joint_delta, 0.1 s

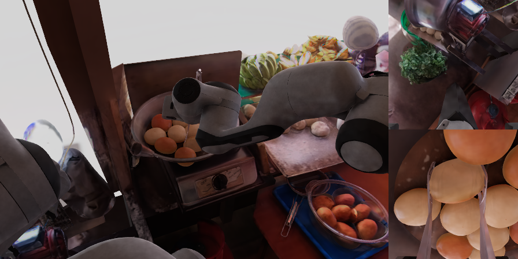R joints 54 27 -16 -100 -35 138 -50, 581 108 260, 53 -19 -82, 34 94 0, 51. L joints 32 -59 15 -153 13 95 35, 154 512 408, 0 -1 -100, 75 -66 0, 78. Camera -242 279 983, 72 -15 -67, -20 -98 0

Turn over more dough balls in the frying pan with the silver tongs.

R500508499510499499501496
